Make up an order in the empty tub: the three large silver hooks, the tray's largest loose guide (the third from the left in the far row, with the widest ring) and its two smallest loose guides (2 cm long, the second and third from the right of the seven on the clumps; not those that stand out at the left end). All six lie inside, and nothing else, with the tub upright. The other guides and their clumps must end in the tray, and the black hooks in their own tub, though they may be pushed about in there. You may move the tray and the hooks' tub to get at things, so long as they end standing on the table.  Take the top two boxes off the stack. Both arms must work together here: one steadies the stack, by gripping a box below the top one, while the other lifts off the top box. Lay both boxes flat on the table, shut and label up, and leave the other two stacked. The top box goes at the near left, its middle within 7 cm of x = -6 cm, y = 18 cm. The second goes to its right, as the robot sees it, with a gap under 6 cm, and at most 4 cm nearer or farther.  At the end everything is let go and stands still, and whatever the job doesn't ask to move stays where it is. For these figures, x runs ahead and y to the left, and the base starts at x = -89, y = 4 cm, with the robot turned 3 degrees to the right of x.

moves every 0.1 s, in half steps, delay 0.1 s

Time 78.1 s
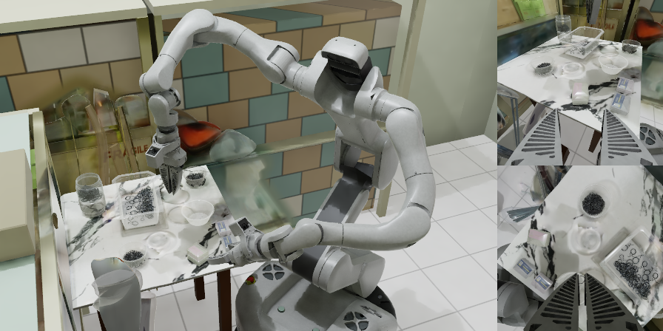C534 R434772609499600500412499547010e457660675 L475795558445564553570500572079e606722513 E500533

R504502505
R504502505
R503502503
hold
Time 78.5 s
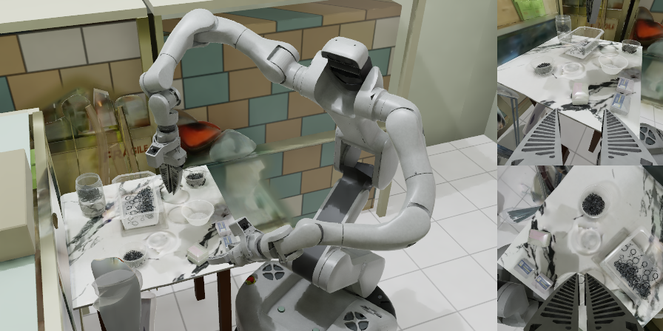C534 R434773610499600500412500547010e457662675 L475795558445564553570500572079e606722513 E500533

hold
R507520505502502499500e497508497
R524572519507500496500e491534495
R548632538513500494500e485564492
R570668559516500492500e486584496
R587670576515500490500e494588505
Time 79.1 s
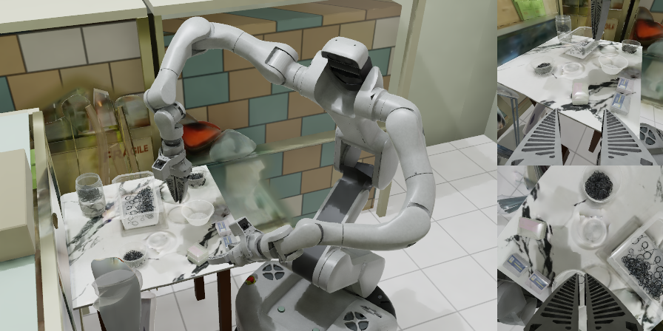C534 R444798619503600509412498547010e455672675 L475795558445564553570500572079e606722513 E500533

R586642574514502491500e499576511
R564590551509502492500e502552509
R529540522e500524503
R505512503
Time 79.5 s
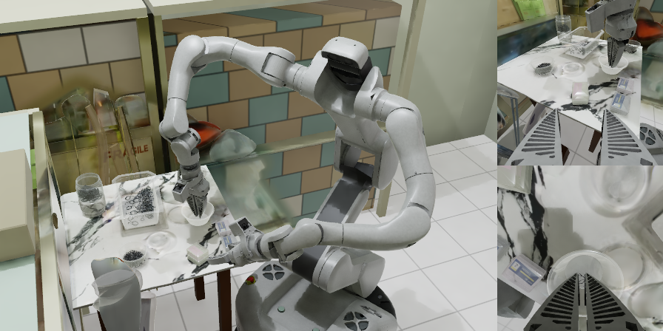C534 R454813628508599515412500548010e455681676 L475795558445564553570500572079e606722513 E500533

R495502494
R495502494
R494500492
R494500492
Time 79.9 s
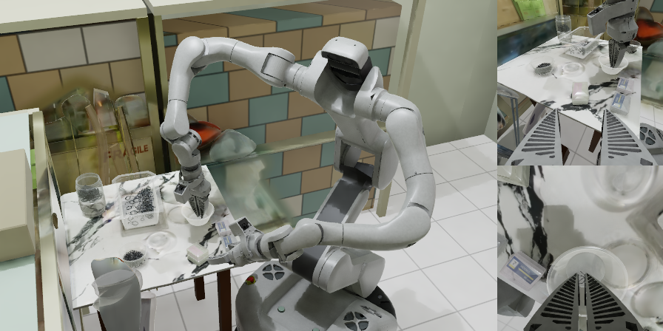C534 R454814628507599514412499548010e455681676 L475795558445564553570500572079e606722513 E500533

R496500495
hold
hold
hold
R499500498500500500514
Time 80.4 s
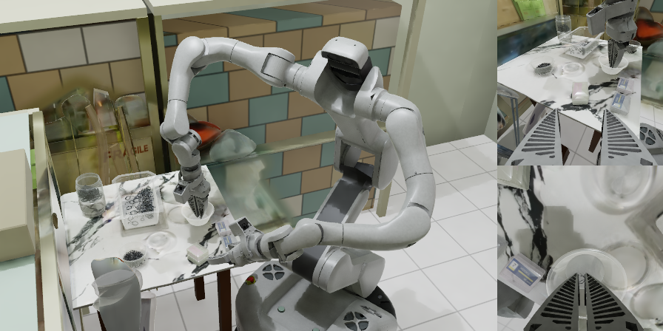C534 R454814628507599514412499548010e455681677 L475795558445564553570500572079e606722513 E500533

R499498498500500500507
R493466498497508503500
R487436497494516505500e532516557
R463430487491520505500e527514548
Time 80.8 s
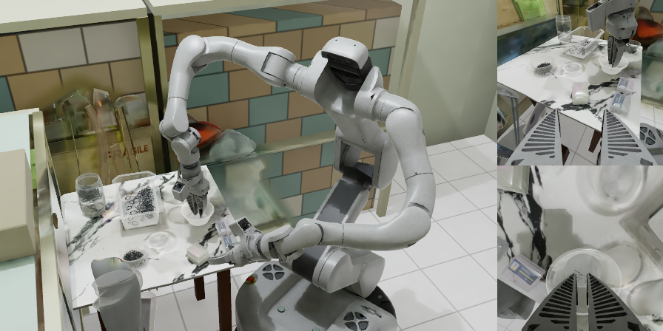C534 R451806627505599512416498554017e457681680 L475795558445564553570500572079e606722513 E500533

R440436475490520503500
R422440479492520506500
R423444483492520506500
R425444485494520505500
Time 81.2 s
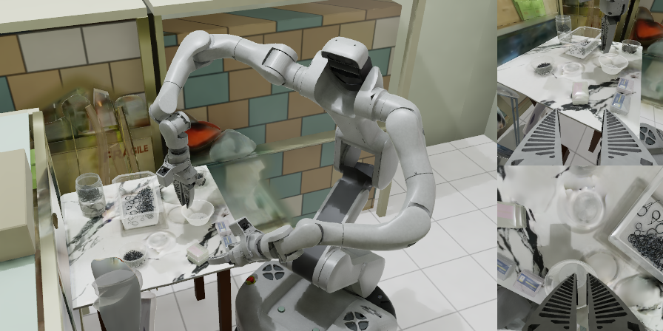C534 R437795623503600505424499565017e459680683 L475795558445564553570500572079e606722513 E500533

R425444485493522504500
R421442483494520505500
R422440482494520505500
R454464492495510504500
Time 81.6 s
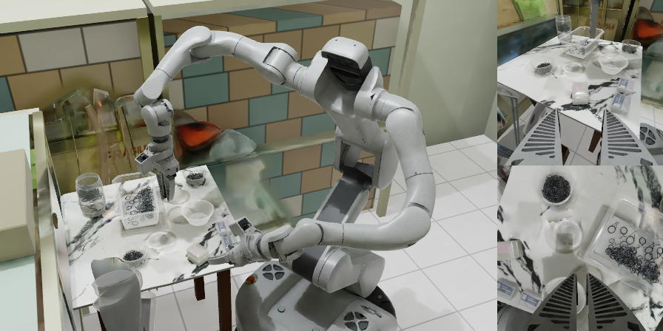C534 R423785619500600501433500574017e458678682 L475795558445564553570500572079e606722513 E500533

R486488499
hold
hold
R504500502
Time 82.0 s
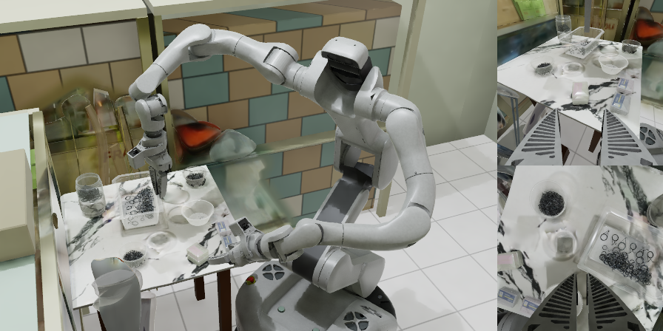C534 R421783619499600500434500575017e458676682 L475795558445564553570500572079e606722513 E500533

R504500502
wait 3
B499498494
B498496489
B497493484
B497492482
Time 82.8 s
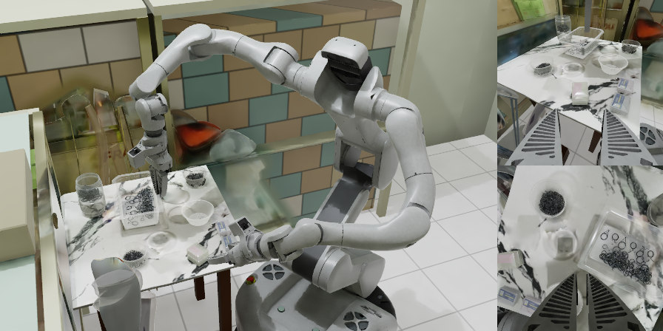C534 R421783622499600500435500576017e459676684 L474795560446564554571500571079e604722513 E500533

B496490481
B497489481
B497489482
B497489482
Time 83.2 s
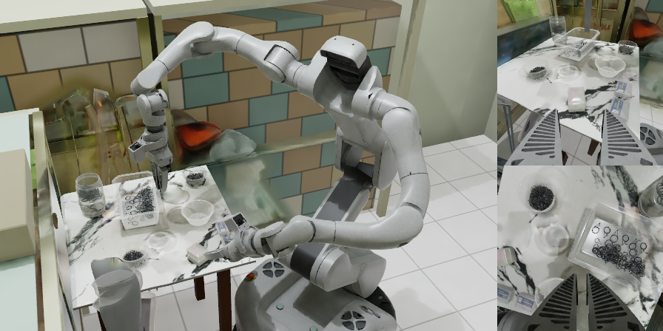C534 R421783629500600500438500578017e460676689 L472795565447564556573500568079e600722513 E500533

B497489482
B497489481
B497489481
B498489481
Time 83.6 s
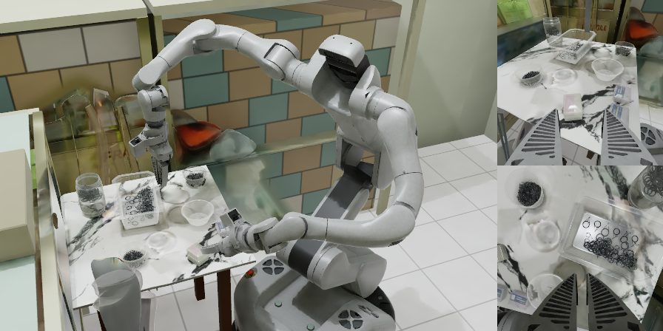C534 R420783637499600500441500581017e462676696 L468795572450564558576500565079e594722515 E500533

B498489481
B498489482
B498489481
B497489482
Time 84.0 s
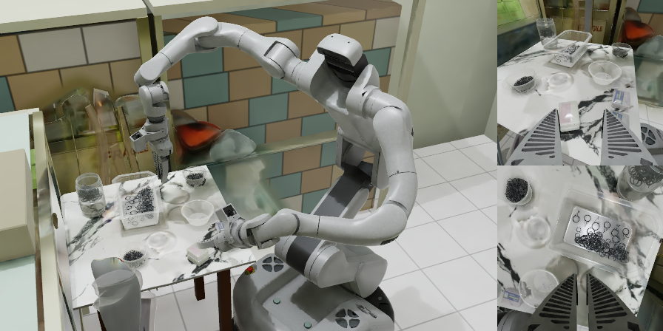C534 R420783645499600500444500583017e464676702 L465795578452564560578500562079e589722516 E500533

B497489481
B498491487
B499493492
B500495496
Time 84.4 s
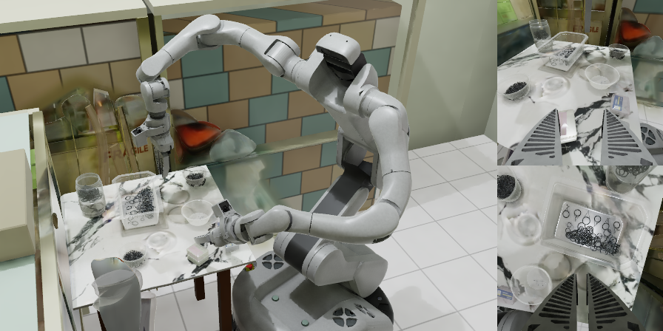C534 R420783651499600500446500584017e465676706 L463795582454564561580500560079e586722517 E500533

hold
hold
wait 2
R493504499501506498500e495498493
R477516499500516497500e489500485
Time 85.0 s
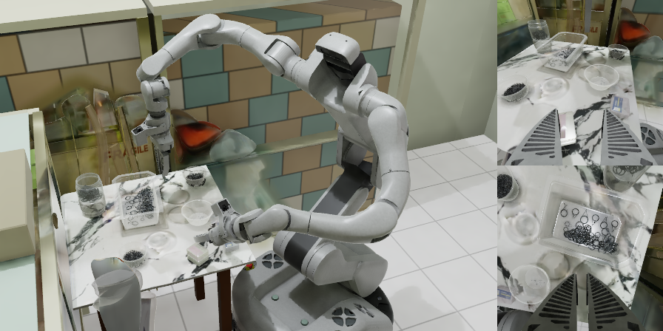C534 R420783651500600500447500585017e464676706 L463795583454564561580500560079e585722517 E500533

R454532497500530500500e481504476
R442550497500542500500e477514466
R431564500503548500500e470524458
R430576507503548500500e470534452
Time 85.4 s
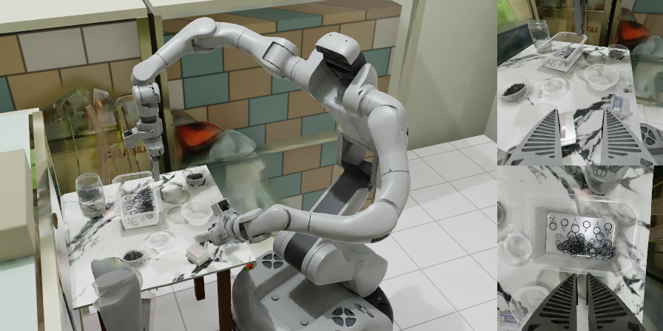C534 R407792649500600498476502597017e460680700 L463795583454564561580500560079e585722517 E500533

R440580514506544500500e476538458
R455568509503534500500e482536466
R474548509503520500500e490526478
R489524504502508501500e495512490
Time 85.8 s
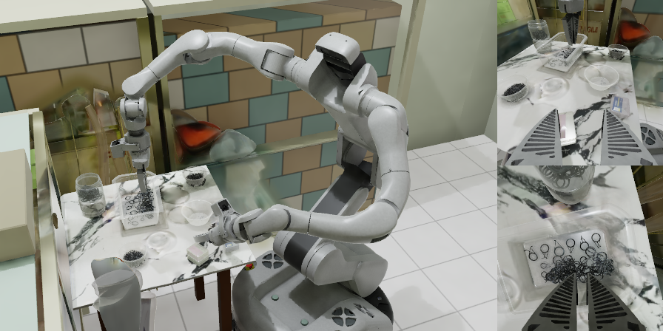C534 R399803651500600500496500600017e457684695 L463795583454564561580500560079e585722517 E500533

R495506496
R498500493
hold
hold
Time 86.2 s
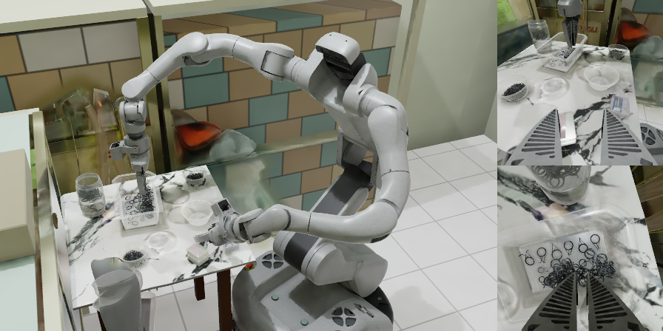C534 R399803651500600500496500600017e456685694 L463795583454564561580500560079e585722517 E500533

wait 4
R497514500e497506492
R497544500e493516483
R499552502e493520481
R502530501e495512488
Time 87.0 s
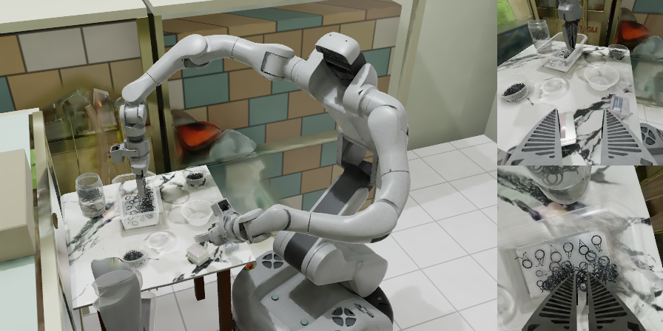C534 R399810651500600500497500600017e456687693 L463795583454564561580500560079e585722517 E500533

R500508497
R495500496
R497500497
R497500497
R498500496
R498498496
R498498496
hold
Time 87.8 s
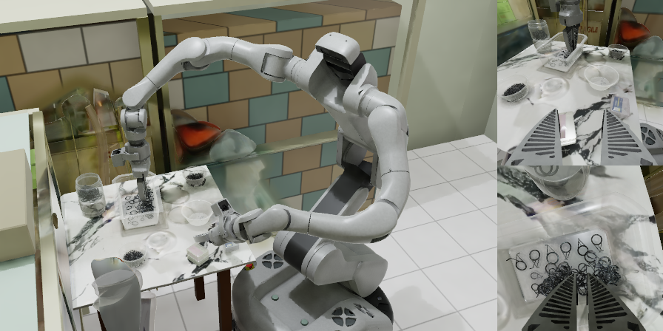C534 R398811651500600500497500600017e456688692 L463795583454564561580500560079e585722517 E500533

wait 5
R500504500e498502496
R499512502e498506493
R500514503e498506493
R500510503e498504496
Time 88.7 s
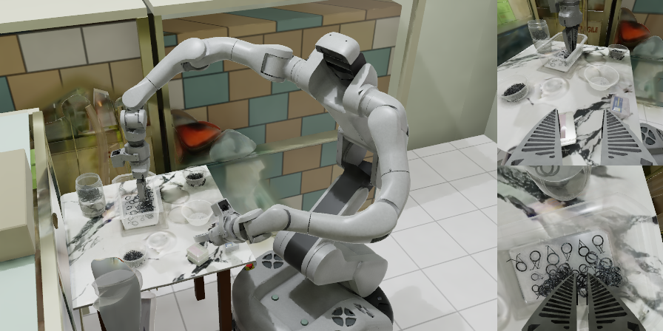C534 R398812650499600500496500600017e455688691 L463795583454564561580500560079e585722517 E500533

R500504503
R502504504
R502504504
R502504504
R502504504
R502504504
R502504504
R502504504
R502504504501500498495
R502504504501500498495
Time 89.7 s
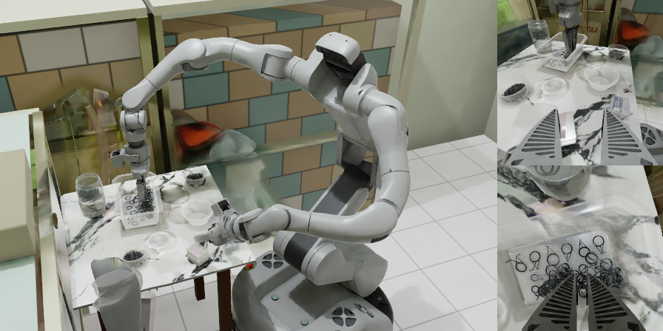C534 R398812650500600500496500600014e455688691 L463795583454564561580500560079e585722517 E500533

R502504504500500500495
R504504501500500500495
R504504501500502500495
R503502503500502500495
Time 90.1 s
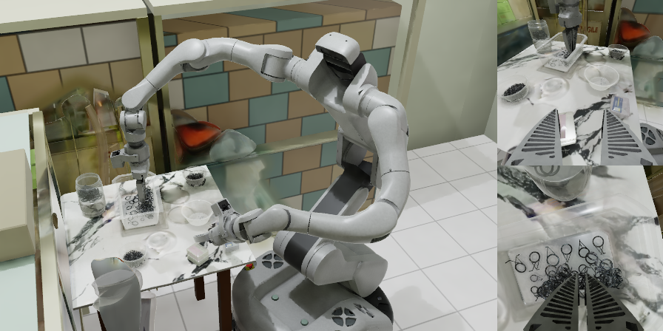C534 R398812650499600500496500600010e455688691 L463795583454564561580500560079e585722517 E500533

R503502503500500500495
R503504503501500498495
R503504503501500498509
R503504503
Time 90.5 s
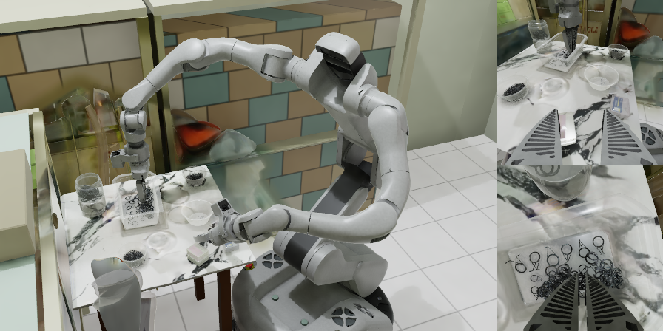C534 R398812650499600500496500600010e455688691 L463795583454564561580500560079e585722517 E500533

R505504504
R505502504
R503502503
R503502503
R505504504
R505504504
R503494503
R503486503
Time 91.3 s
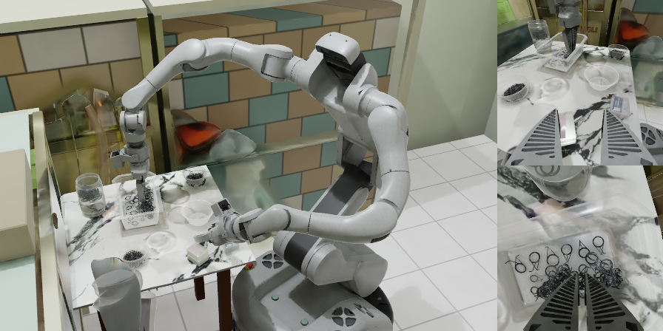C534 R398812650499600501496499600010e455687691 L463795583454564561580500560079e585722517 E500533

R506460502498488499500
R508438499498476499500
R507428498498472499500
R508426497500472500500
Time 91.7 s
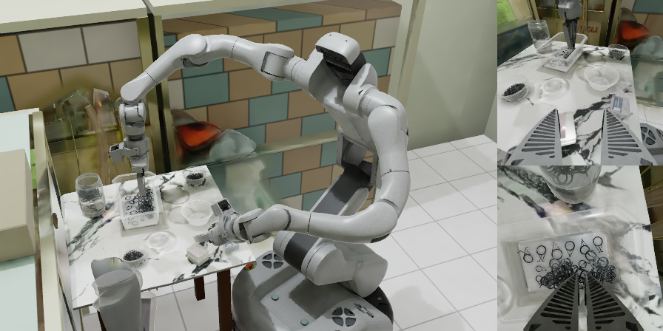C534 R399800651500600501480499598010e456683693 L463795583454564561580500560079e585722517 E500533

R534432485500472500500
R559438472498470499500
R573442468497470500500
R573442468497470500500
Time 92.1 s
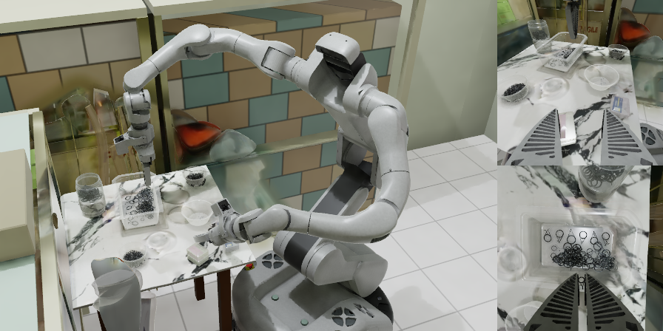C534 R410788646500600501460499592010e459678698 L463795583454564561580500560079e585722517 E500533

R572440467497470500500e517464526
R572440467500470500500e514454518
R565430456497470503500
R568436461499470502500
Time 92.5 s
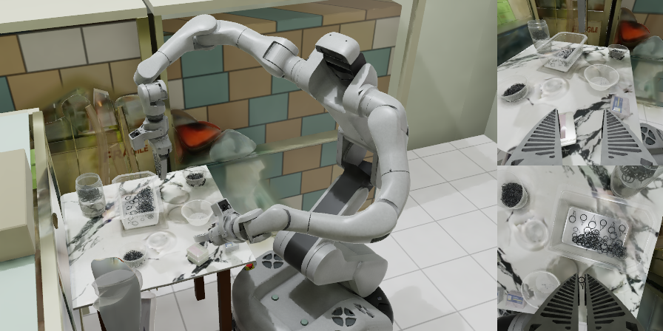C534 R424776640499600501442499581010e462672702 L463795583454564561580500560079e585722517 E500533

R545464479498482499500e506468502
R515488495498494499500e503476500
R497496500
hold
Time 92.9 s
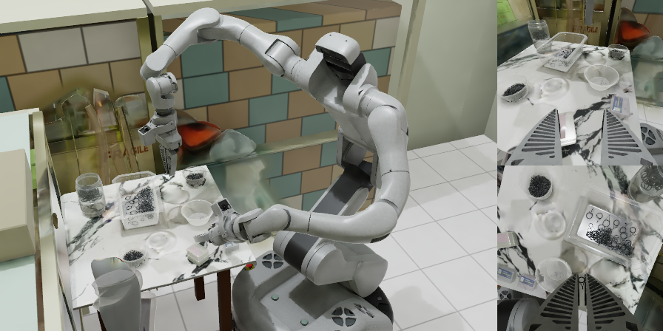C534 R428773638500600500437500578010e462669703 L463795583454564561580500560079e585722517 E500533

hold
hold
hold
hold
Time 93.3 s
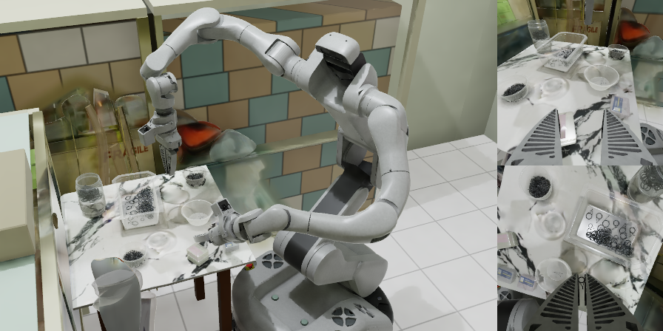C534 R428773638500600500438500578010e462669702 L463795583454564561580500560079e585722517 E500533

hold
R504512495e497502497
R512544486503500503500e491512489
R530586478506500502500e485528481
R552620468e480542474
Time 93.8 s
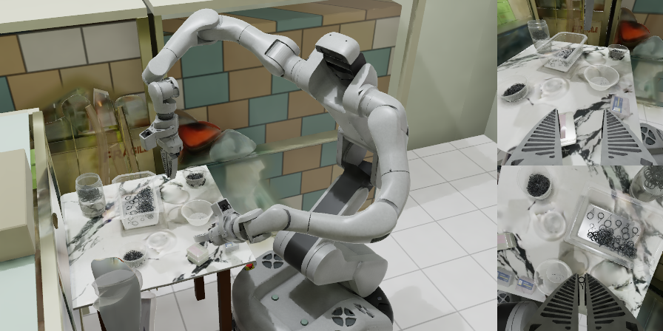C534 R431784634498600501438498578010e461673700 L463795583454564561580500560079e585722517 E500533

R574638467e480554474
R591638466e481560476
R599624472500498494500e487558481
R591598481e492550488
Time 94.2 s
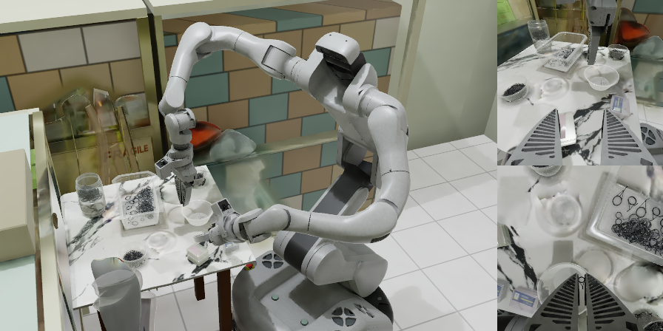C534 R446808626498600500437499578010e458681697 L463795583454564561580500560079e585722517 E500533

R566562489498500496500e495534493
R531530501e500514500
R509508502
R503502503
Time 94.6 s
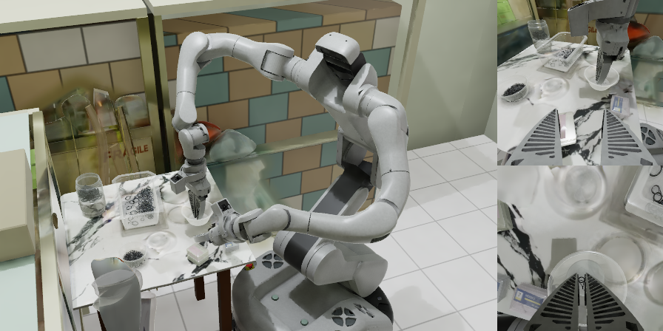C534 R452813625499600500437500578010e457685696 L463795583454564561580500560079e585722517 E500533

R503502503
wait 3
R502500501501500498518
R502500501501500498518
R495468503500504500511
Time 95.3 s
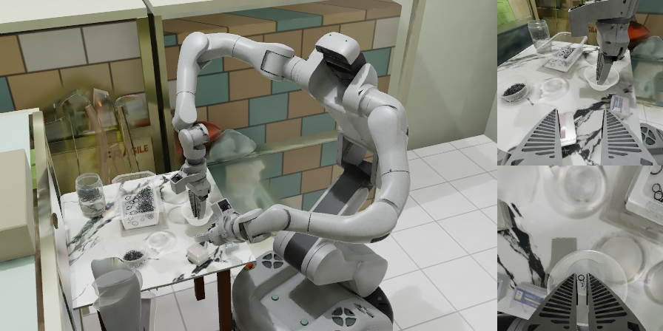C534 R452814625500600500437500578025e458684696 L463795583454564561580500560079e585722517 E500533

R490434505500508500500e508460515
R461426514500510500500e511452521
R423424512496510505500
R415432524497512503500
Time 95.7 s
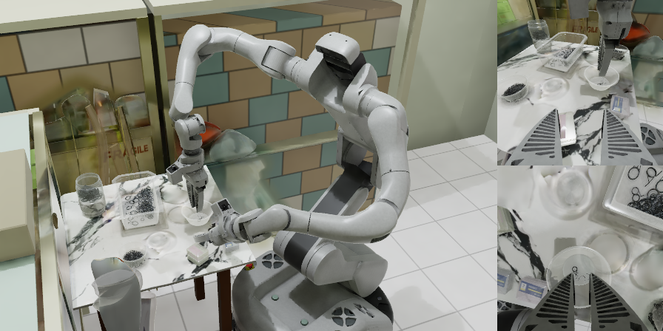C534 R446802629500600501442499582027e460679699 L463795583454564561580500560079e585722517 E500533

R424438529499512502500e511470515
R424438529499512502500e508464507
R416430523497510503500
R419434525499510502500
